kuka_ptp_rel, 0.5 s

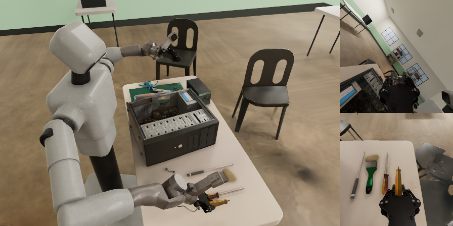R joints 74 58 -99 -93 92 26 -17, 554 -239 60, 60 24 -76, 34 -94 -2, 23. L joints 62 56 -71 -108 -126 47 -38, 358 388 417, 72 -68 17, -47 -30 83, 34. Camera 440 -727 959, -9 76 -64, 99 11 -1

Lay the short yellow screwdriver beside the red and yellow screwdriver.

R: PTP_REL {A1 -0.21, A2 -0.27, A3 -0.41, A4 0.67, A5 -0.61, A6 0.05, A7 -0.66}
R: GRIP(0.2)
L: PTP_REL {A1 1.55, A2 0.31, A3 -0.68, A4 -0.08, A5 -0.20, A6 -0.73, A7 -0.69}
L: GRIP(35.0)
